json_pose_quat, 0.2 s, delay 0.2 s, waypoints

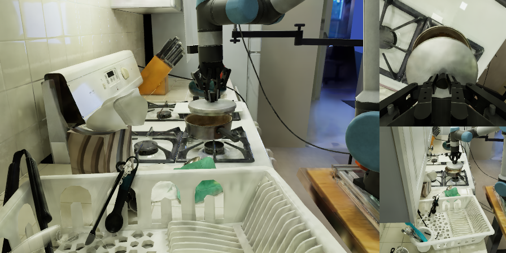R 316 -423 158, -5 3 -100, -99 -14 5, 19. Camera 631 474 365, -25 -92 -31, -97 26 0
{"arm": {"position": [0.316, -0.423, 0.158], "rotation": [0.005, 0.756, -0.654, -0.029], "gripper": 0.019}}

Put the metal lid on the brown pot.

{"arm": {"position": [0.318, -0.444, 0.147], "rotation": [0.005, 0.753, -0.657, -0.030], "gripper": 0.000}}
